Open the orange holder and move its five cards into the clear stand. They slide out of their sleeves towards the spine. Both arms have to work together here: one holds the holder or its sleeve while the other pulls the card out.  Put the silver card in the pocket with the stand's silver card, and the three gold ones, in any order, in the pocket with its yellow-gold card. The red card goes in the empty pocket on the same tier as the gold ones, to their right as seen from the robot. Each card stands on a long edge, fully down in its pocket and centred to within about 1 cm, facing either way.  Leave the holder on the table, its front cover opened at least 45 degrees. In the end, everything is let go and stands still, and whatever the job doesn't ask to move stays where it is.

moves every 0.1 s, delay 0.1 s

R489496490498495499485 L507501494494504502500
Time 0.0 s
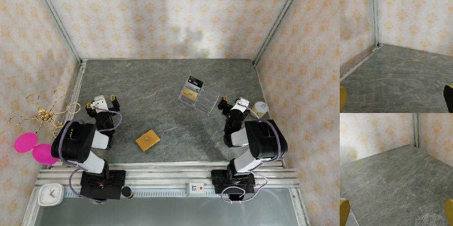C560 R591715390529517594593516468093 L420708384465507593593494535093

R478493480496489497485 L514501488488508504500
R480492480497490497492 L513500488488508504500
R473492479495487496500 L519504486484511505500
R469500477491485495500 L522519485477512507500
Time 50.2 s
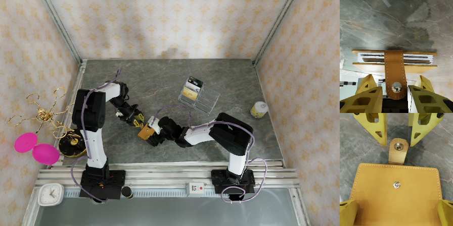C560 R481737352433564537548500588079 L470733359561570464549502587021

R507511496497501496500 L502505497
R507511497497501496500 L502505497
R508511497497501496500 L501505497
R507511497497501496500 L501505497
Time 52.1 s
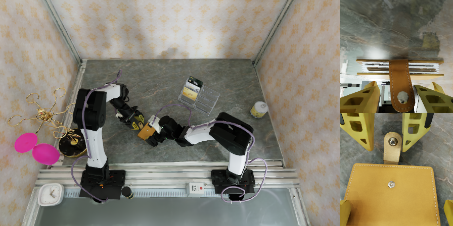C560 R482738354433564538550500587092 L470736358560571462552501585029

R497481499502499503500 L498474505506504495500
R497477498502499504500 L498467506509507493500
R500474497502500503500 L498467503512510491500
R501470496503500504500 L498471501515511489500
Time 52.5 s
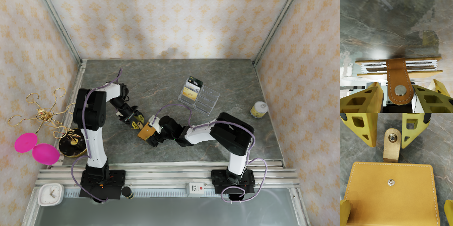C560 R483738353434565537550501587092 L469735358559571462558495581028

R501467495504500505500 L498473496518513487500
R500465495505500507500 L499474492520514486500
R499462496505500508500 L500475489521514485500
R496458498507500510500 L502476491523515484500
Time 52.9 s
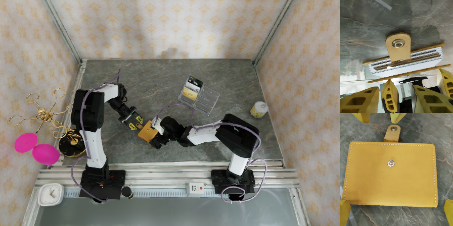C560 R489740350440573534550501587092 L468733355560571462568480570028

R488445503509500515500 L504478494524515483500
R485440504511501517500 L505478496526515482500
R485441504511501518500 L506478496526514481500
R486442503510501518500 L506478496526514481500
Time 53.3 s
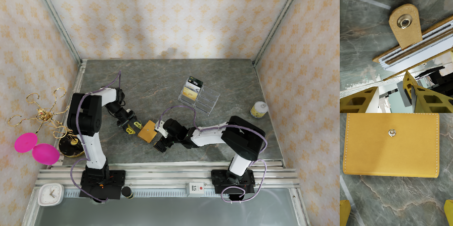C560 R494740346444577532550500587092 L467733349561570462576462553028

R488443503510502518500 L506478497526514481500
R489442502510502518500 L506479497527515481500
R492443500509503517500 L506479497527515481500
R495444498508503517500 L506479497527515480500
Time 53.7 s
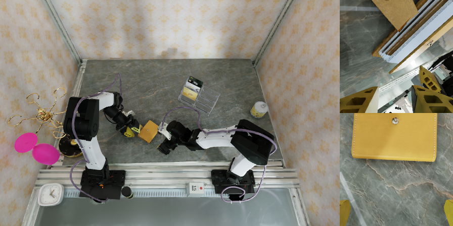C560 R499738342446578531549499587092 L466732344563569464577445531028

R500445495507504516500 L507480499525514481500
R505448491507505515500 L507480500524513482500
R510451488506505513500 L507482503522510484500
R513454487505506512500 L506483505520508485500
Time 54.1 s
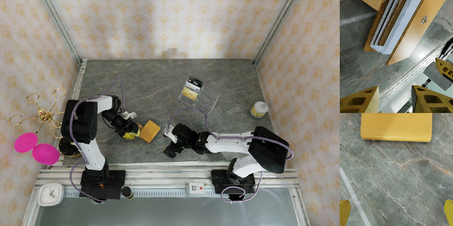C560 R507734336448579531550498587092 L466732340566567464573432507028

R504457494505505513500 L506483508516504488500
R503461495505506512500 L507486509514503489500
R501464496505505512500 L507487509513502490500
R502464495505505513500 L507488508512501490500
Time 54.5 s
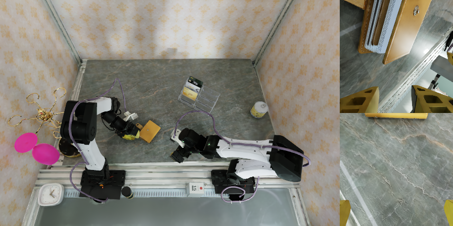C560 R517732329454583531552497586092 L466733339567566465568427493028

R498463498505505514500 L507488508510500491500
R490464503505505515500 L507491509510500491500
R483466507506504516500 L506493510510500491500
R478466510507504517500 L506495509509500490500
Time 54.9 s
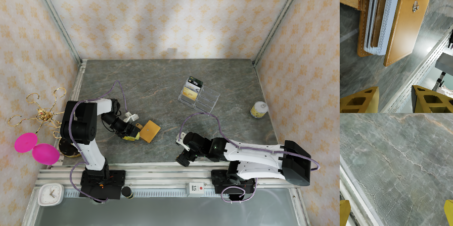C560 R523731326457585530553497585092 L466734338567566466566426486028

R474464511508503519500 L506496509508499491500
R473463512508503520500 L507497509506499491500
R472463512508503520500 L507498509505498492500
R473465512507502519500 L507498510504498492500
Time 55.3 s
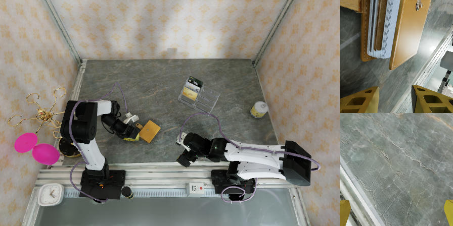C560 R524731326458585531554496584092 L466737338568566467563425481028

R474470511507502517500 L507495509504497493500
R477475510506501514500 L507492510503497493500
R479479509505501512500 L507490509503496493500
R483483507504500510500 L507489509503496493500
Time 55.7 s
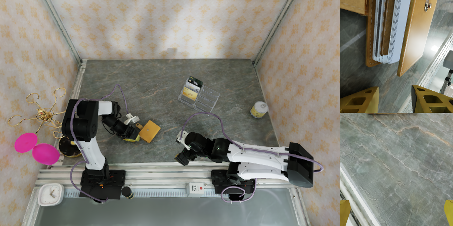C560 R521727327452581534556498583092 L466739338568565467562425479028

R486486506503500508500 L506489509502496494500
R490489504502499506500 L506489509502496494500
R493492503501499503500 L505490508502496495500
R496495501 L504491507502497496500
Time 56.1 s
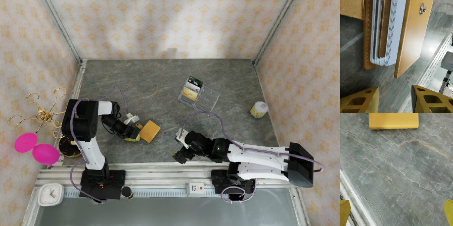C560 R518724329447576536556500583092 L467738339570564468560423479028

R498497501 L503493506502498497500
L502495504
R501502499 L501496504
R500502498 L500497503
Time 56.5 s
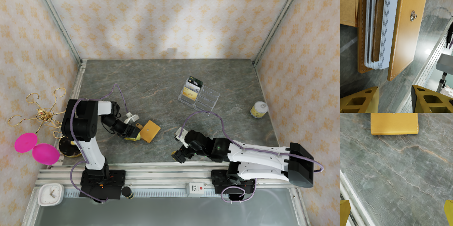C560 R517722329445575537556500583092 L468737340573561470558421480028

R500502498 L500497503
R501502499 L500498503
R501502499 L499499502
R501502498
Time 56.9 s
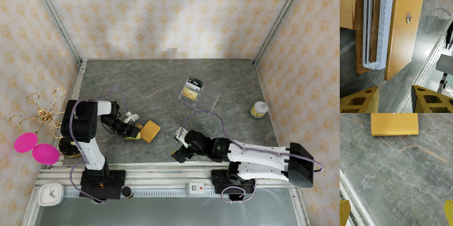C560 R517722329445575537556500583092 L468736340573561471558421479028

R501502499
R502503499
R502503500
R502503499
R502503499
R502502499
R502502500
R502502500 L501502499
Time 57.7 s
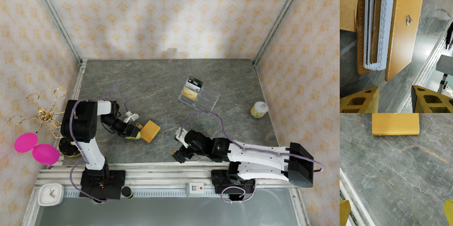C560 R517722329445575537555500583092 L468736341573562471558421479028

L502503500499499501500
L503503500
L505503501
L506503502
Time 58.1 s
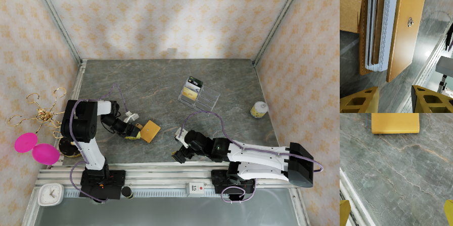C560 R517723329446576536555500583092 L468736341573562472559421481028

L507503504
L507500503
L507498502
L506494499
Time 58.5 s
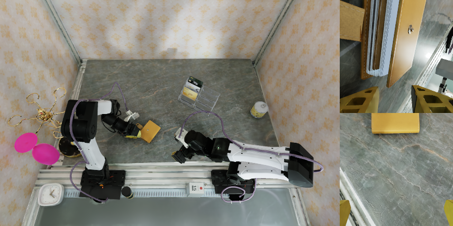C560 R517723329446576536555500583092 L468736343573562473560422481028

L507490498
L509487496
L510484494
L512484491
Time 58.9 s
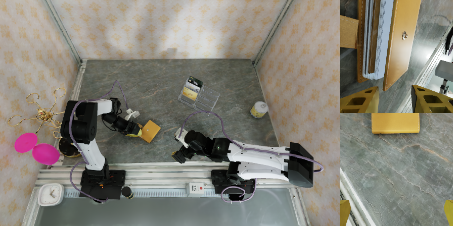C560 R517723329446576536555500583092 L469734344573563475560423479028

L514484489497501500500
L518484488498501503500
L521483487499501506500
L526485485500500510500
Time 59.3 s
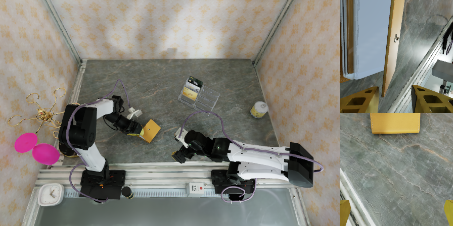C560 R517723329446576536555500583092 L474728342571565474561424477028

L528488485502499514500
L531495485504498516500
L533501486505497517500
L534510487505495518500
